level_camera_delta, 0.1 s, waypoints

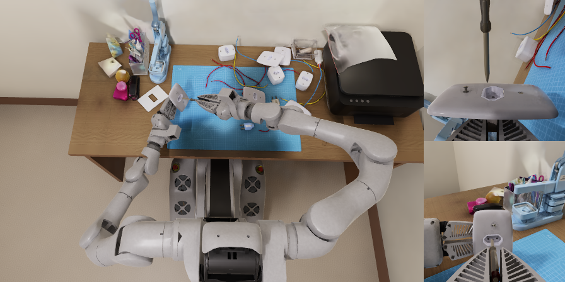R -31 1074 566, -77 47 43, 48 0 88, 12. L -148 1157 625, 29 3 96, 44 89 -16, 12. Camera 1252, 2 94 34, 100 -2 0

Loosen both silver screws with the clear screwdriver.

R503515495470518514488 L499499500501501500488
